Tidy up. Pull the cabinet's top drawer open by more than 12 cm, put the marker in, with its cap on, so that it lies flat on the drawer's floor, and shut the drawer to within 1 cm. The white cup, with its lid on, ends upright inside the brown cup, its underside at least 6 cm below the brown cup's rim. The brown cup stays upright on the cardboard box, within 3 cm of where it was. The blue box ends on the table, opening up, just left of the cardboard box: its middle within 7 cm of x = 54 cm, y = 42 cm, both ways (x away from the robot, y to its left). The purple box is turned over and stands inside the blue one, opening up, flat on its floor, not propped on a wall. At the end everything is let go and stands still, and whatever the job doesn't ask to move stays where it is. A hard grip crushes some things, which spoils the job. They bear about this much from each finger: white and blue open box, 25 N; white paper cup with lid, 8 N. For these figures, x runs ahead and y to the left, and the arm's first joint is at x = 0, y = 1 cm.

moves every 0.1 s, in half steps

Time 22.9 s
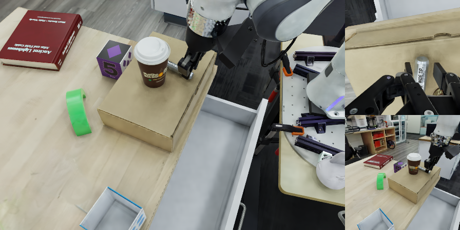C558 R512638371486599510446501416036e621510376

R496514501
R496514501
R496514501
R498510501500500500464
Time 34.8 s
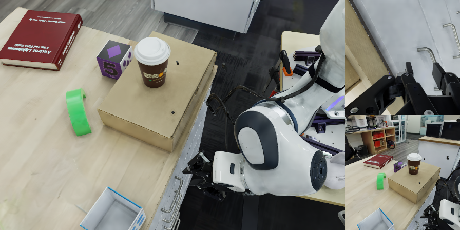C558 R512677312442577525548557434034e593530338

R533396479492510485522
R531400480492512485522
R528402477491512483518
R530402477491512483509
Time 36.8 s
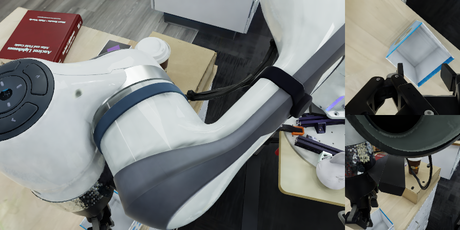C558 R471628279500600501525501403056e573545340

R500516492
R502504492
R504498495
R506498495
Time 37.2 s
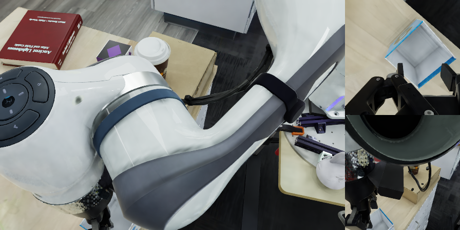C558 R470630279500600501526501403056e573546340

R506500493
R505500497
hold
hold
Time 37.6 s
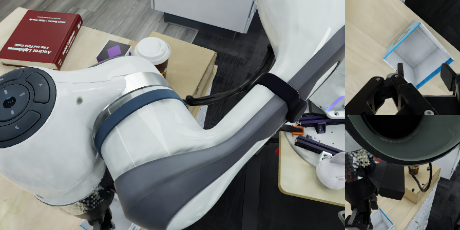C558 R471630278500600501526501403056e573546340

hold
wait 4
R499526498
R499548498
R497544497
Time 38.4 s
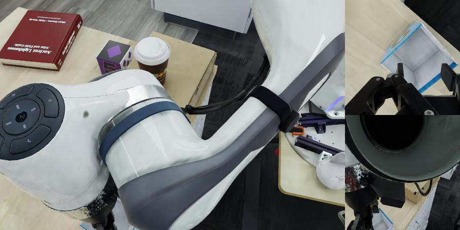C558 R471636278500600501526501403056e572547340

R496532499
R500522500
R500532500
R498522499
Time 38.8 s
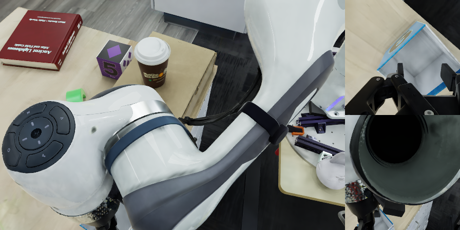C558 R471642278500600501526501403056e571549339

R498514499
R500512500
R500518500
R498518499
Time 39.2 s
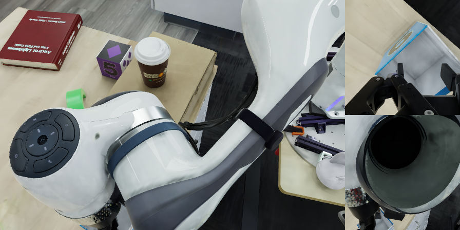C558 R471645278500600501526501403056e571549339

R498512499
R498512499
R498512499
R498510499498502499522
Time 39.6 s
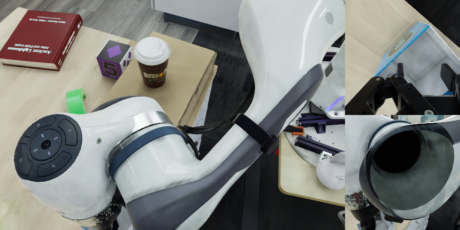C558 R471647278500600500525500403058e570550338

R500504500498502499522
R500500500500500500518
R500500500500500500509
hold
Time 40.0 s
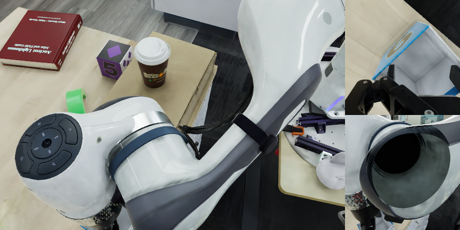C558 R471648278501600500525500403078e570550339

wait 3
R504500522502490501500
R506500543502480501500
R510500565500474500500
R511500570498472499500
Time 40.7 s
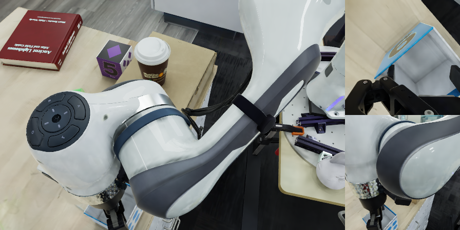C558 R472647287500600501540500408078e572545343

R512500566498474499500
R511500555500478500500
R508500538500484500500
R506502529500488500500
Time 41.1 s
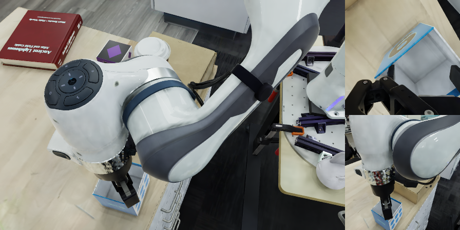C558 R473647297501600501552500414078e574539348

R505502526500488500500
R504500528500490500500
R505498520498492499500
R504500516498494499500
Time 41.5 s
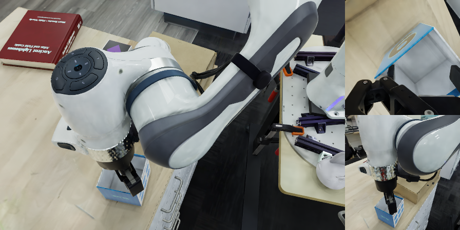C558 R474647303501600500558500419078e574537350

R502500513500494500500
R502500513500494500500
R502500513500494500500
R502500513
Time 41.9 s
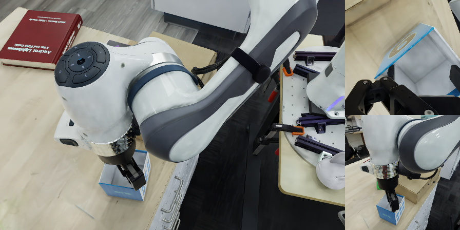C558 R474648305501600500562500421078e575536352

R502500509500496500500
R501500504500498500490
R501500504500500500490
R501500504500500500493
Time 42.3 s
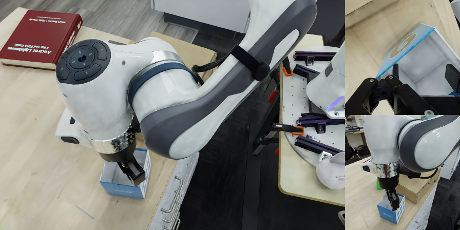C558 R475648306501600500563500422068e575535352

hold
hold
hold
R500500500
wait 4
R500468500
R500436500
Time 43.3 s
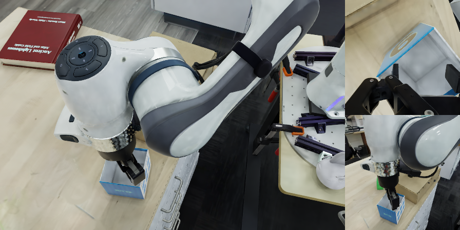C558 R474644306500600500563500422068e576534353

R495418530501510498500
R487430559501518496500
R475468591501526496500
R474490597500530494500
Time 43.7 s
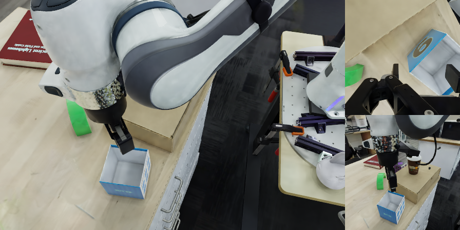C558 R471632320502600501550499413068e578530358

R475500601500532494521
R473498600499532496521
R473496598501532496517
R473498598502534494507
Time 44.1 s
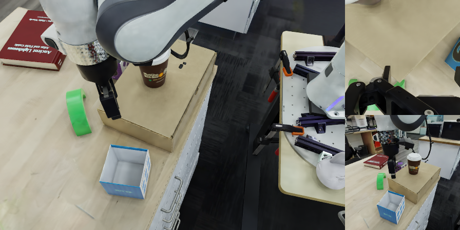C558 R466631340505600500530499405089e576530363

R471498600500534494500
R469496599500532494500
R471496600499532496500
R471496598499534496500
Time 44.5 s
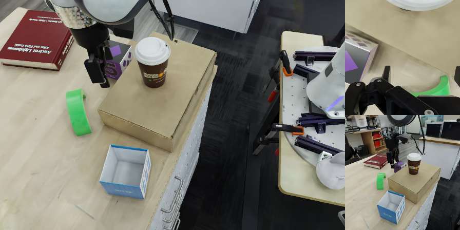C558 R460631365509600499501498400088e570534369

R473498600500534494500
R471496600502532494500
R469498591501530496500
R472502588499528496500
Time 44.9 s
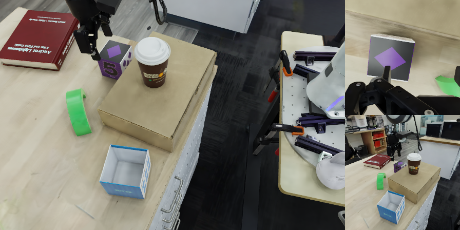C558 R454630386512599497477500403088e564540376

R480514575499524496500
R481522563499520496500
R492530529501512498500
R497532512
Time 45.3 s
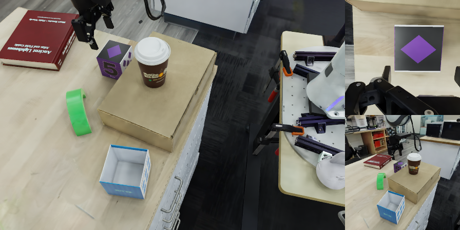C558 R452635398514599495466500406088e560547380

R499518498
R499506498
hold
hold
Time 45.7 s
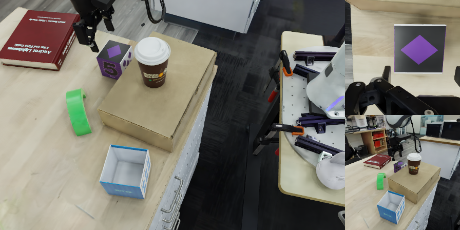C558 R452637398513599495465500406088e559547380

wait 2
R502524499
R504544499
R502540501
R500530500
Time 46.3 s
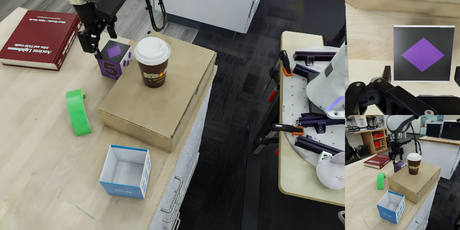C558 R453644398513599495465500406088e559548380

R501522496
R503532497
R501522498
R501512498
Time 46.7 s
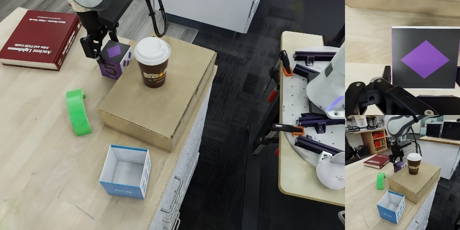C558 R453649398513599495465500406088e558549379

R501510498
R502518499
R501518498
R501512498
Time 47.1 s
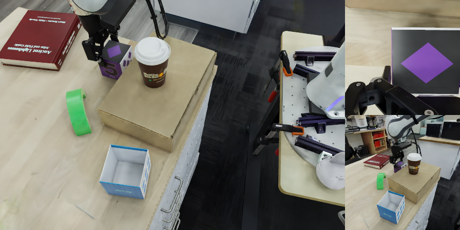C558 R454652398514599495465500406088e558549379

R501510498
R501510498
R498508499500500500482
R498506499500500500482
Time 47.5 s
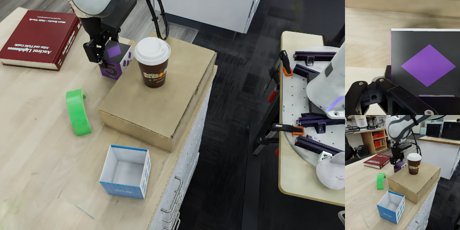C558 R454653398514599495465500406083e558549379

R498502499500500500486
R501502498498500499490
R501502498498500499490
R498502499500500500490
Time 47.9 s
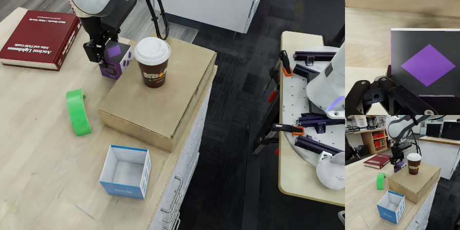C558 R454653398514599495465500406081e558550379

R498502499
hold
hold
hold
R498484501496496507490
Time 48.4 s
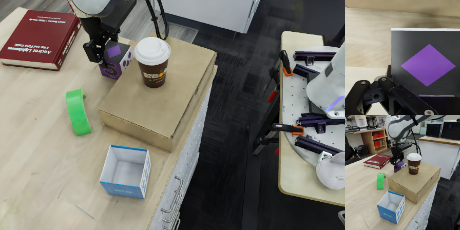C558 R453653397513599495466500406081e558549380

R499464502494490515490
R505458506489484522490
R508464507486480525490
R506482508485478529490
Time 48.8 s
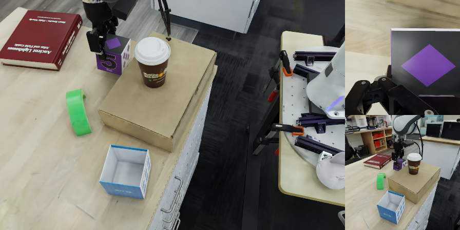C558 R453646398498599488479488403081e565540382

R504486509487478530490
R505480506487478530490
R505480506486478527490
R505482510486480527490
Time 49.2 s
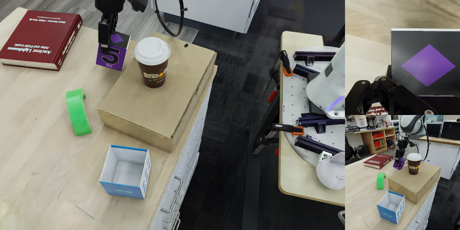C558 R453643400480595477499476403081e571533387

R504484509485480529490
R504484507485478529490
R505486510485478529490
R504486514487478530490
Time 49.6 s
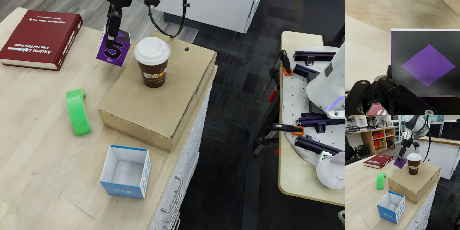C558 R453641403466587463520469407081e575531393

R503488511487478530490
R503490511485478529490
R502492513485478529490
R503494518485478529490
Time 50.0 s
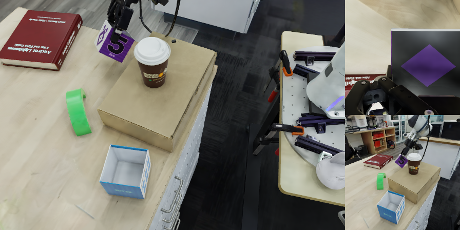C558 R453639406456574449541466415081e576532401

R500494515487478530490
R500496515487478530490
R499498516485478529490
R500500515485478529490
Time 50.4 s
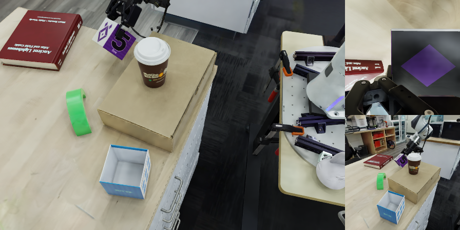C558 R453639409451558435561470427081e576537409

R500500515485478529490
R500502513487478530490
R500502513487478530490
R500504513485478529490
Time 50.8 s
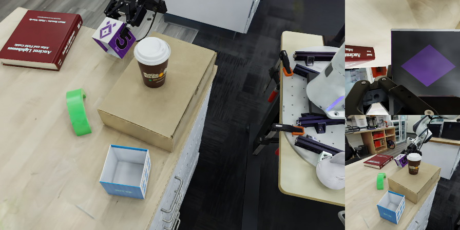C558 R454641412452541422577478441081e573546419

R501506511486478527490
R499508510488476528490
R502510509488476528490
R502510509488480526490
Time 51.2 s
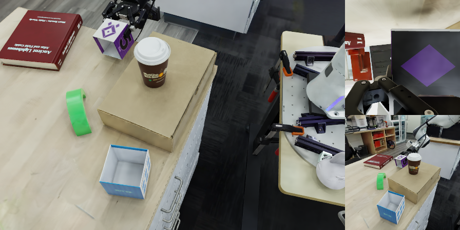C558 R454643414459523412589490455081e570560428

R502512509489482522490
R501512504493486517490
R499516504496488513490
R501518502498492508490
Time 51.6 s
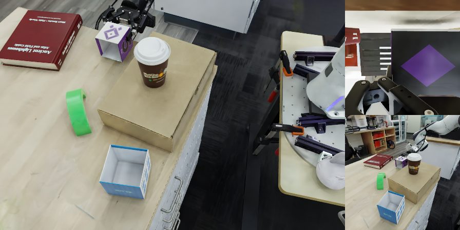C558 R454647415464514408593499464081e568573432

R502512501
R501504498
R501500496
R501500498502498501514
